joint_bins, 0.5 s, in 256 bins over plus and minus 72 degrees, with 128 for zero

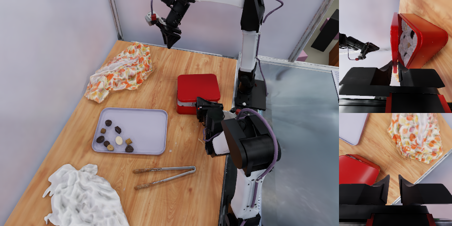R joints -13 102 97 -62 -27 -48, 398 -339 192, 44 37 -82, 65 -76 0, 28. L joints -65 113 36 66 13 90, 200 -131 93, 20 -96 -19, -10 17 -98, 14. Camera 192 428 817, 14 -54 -83, -97 -24 -1

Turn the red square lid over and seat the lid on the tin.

128 128 128 128 128 128 83 129 128 125 131 129 131 0
